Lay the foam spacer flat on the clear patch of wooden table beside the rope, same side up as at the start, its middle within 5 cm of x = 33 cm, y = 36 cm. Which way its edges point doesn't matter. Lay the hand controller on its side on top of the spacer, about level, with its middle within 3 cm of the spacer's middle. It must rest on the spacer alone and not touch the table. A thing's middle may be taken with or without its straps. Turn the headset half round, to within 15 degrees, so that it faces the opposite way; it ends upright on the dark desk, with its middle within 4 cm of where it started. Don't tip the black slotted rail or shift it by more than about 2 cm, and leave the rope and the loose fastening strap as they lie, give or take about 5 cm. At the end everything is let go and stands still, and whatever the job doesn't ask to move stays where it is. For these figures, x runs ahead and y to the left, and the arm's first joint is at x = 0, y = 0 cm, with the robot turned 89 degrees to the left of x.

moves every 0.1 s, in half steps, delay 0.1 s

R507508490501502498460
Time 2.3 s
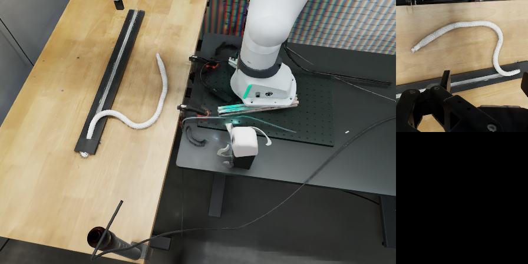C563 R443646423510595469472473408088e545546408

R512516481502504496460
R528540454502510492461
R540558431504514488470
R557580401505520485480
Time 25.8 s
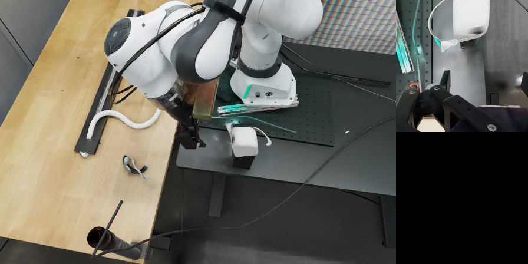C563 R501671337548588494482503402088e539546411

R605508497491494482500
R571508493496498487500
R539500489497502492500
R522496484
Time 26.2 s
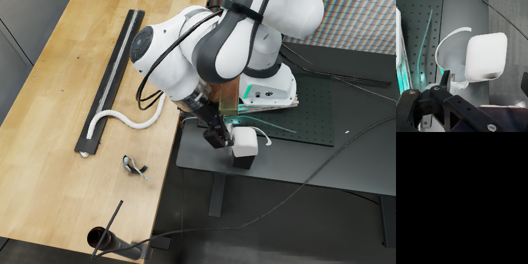C563 R516673339556583493488500401088e542547415

R514494482
R512492481
R510492480
R508494484
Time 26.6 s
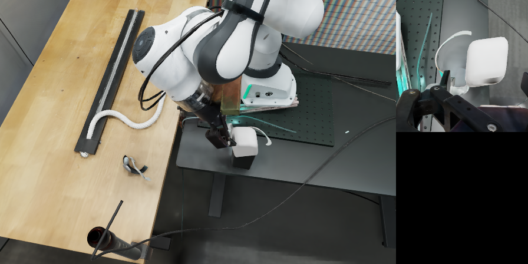C563 R517673339557582492487500401088e542547415

R504496488
R502496492
R498496495
R497498496
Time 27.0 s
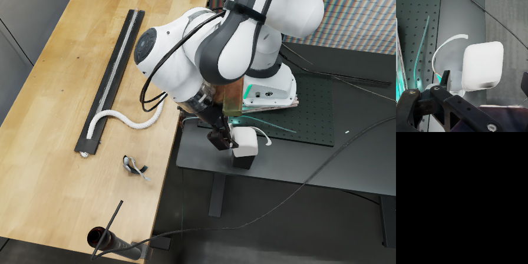C563 R518673338557582491487499401088e542547415

R497498496
hold
hold
hold
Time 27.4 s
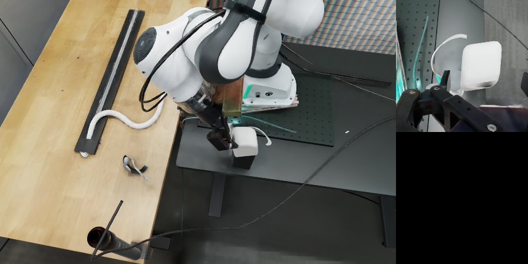C563 R518672337557582491486499401088e542547415

hold
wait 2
R506508501
R511516501500498500500
R522534500
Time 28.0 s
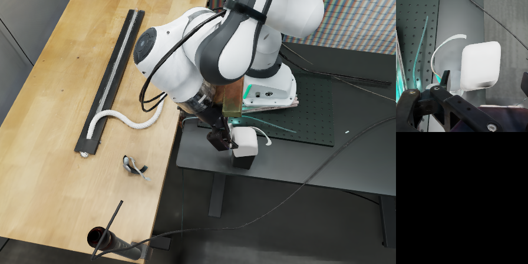C563 R518672337557582491486499401088e542547415

R532552498500496500500
R536562500
R535564502
R525552504
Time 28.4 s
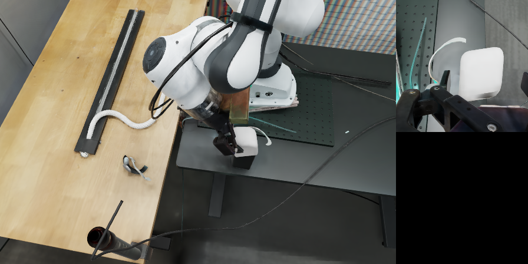C563 R522676336557582492486500401088e541546413

R518538505
R508524506
R502516505
R500512504
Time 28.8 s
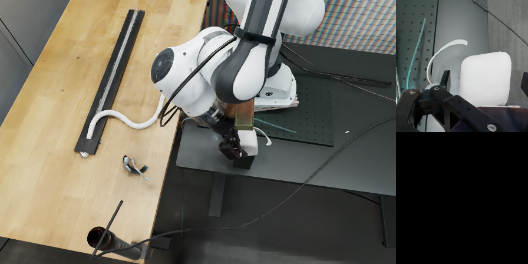C563 R525682336557582493486501401088e539546409

R500510504
R502510505496496500460
R502510505496496500460
R502508505497498501460
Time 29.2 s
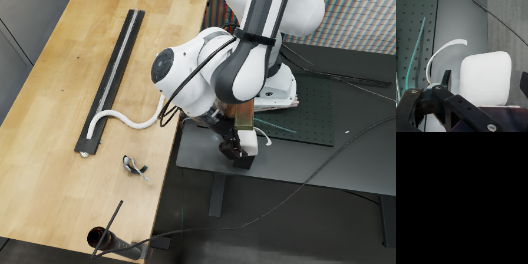C563 R525682336557582493487501401081e539546409

R500506504497498501460
R499502502500500500460
R499500502500500500460
R499500502500500500460
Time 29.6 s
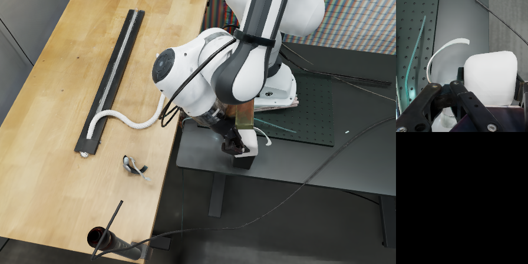C563 R526683336557582493488500401057e539546409

R499500502500500500460
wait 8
R500498500
R500494500
R499486502500496500490
R501478503500492500490
R502468505500472500490
R504458509500454500490
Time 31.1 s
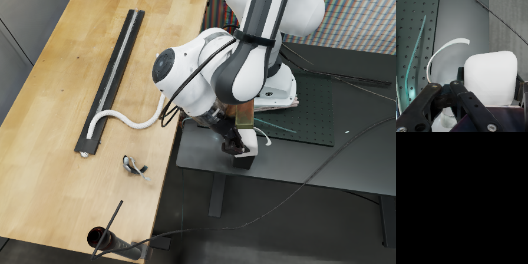C563 R526683337557582493490499401057e539546409

R506454510502428501490
R507454508502412501490
R506462505503398499490
R507470504505392498490
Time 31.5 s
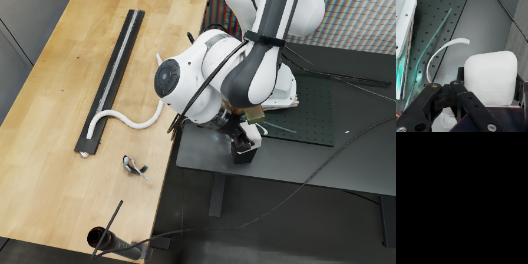C563 R526680340554583512524498403057e539546407

R506476505507388499490
R504478505507386499490
R504478506507386499490
R501474507506386501490
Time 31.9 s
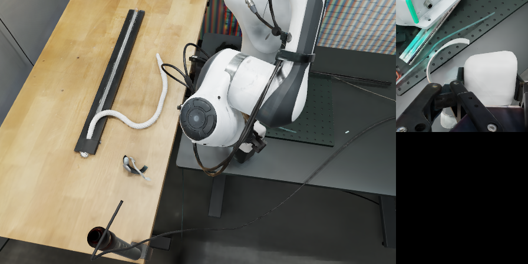C563 R527680342539584539572499431057e537546401

R499472506505388503490
R496472507507388504490
R496470507506388505490
R496470507506388505490
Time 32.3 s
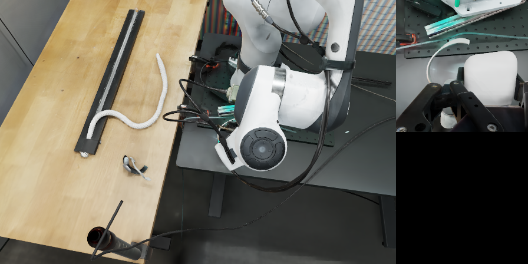C563 R529680343511584554598499481057e539546397

R495468509504388506490
R492468512503388508490
R489468512498388508490
R488468510495386506490
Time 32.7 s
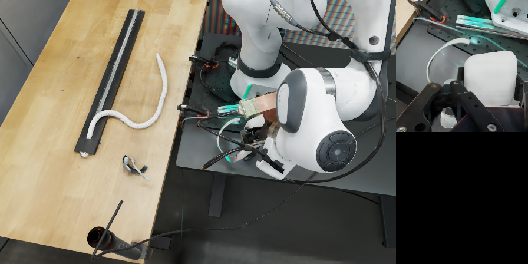C563 R530680344480582554593498537057e543546400

R487468507494388508490
R486468506491392509490
R484470501491400509490
R482474495491408509490
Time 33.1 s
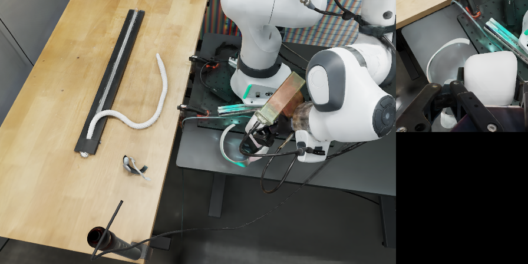C563 R532680346456582536560497580057e547547412

R480476490491422509490
R482478486491434509490
R484476483491450509490
R487474482492462507490
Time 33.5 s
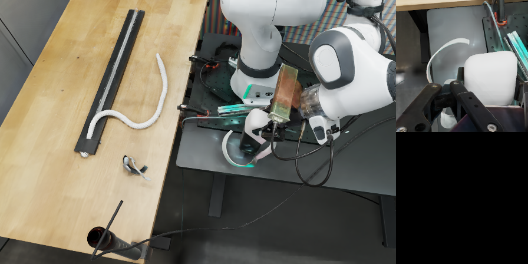C563 R532682347446582517527497596057e548549425

R489472478492474507490
R491472478490484506490
R494472477490488506490
R496472478491492504490
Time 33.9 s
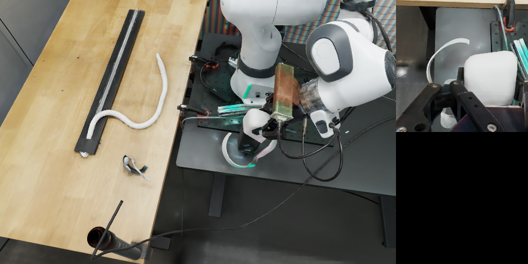C563 R531682347444582512517498599057e547550430

R496472478491492504490
R497474480493494505490
R497480487494496504490
R498488495
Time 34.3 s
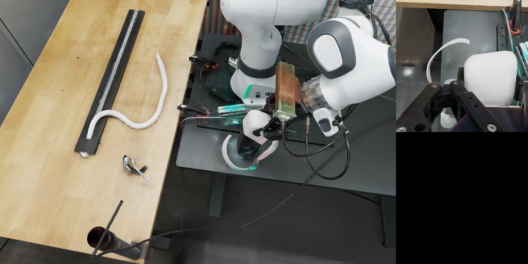C563 R531679345442581507514501599057e547551433

R497494501
R497498505
R496502507
R497502505
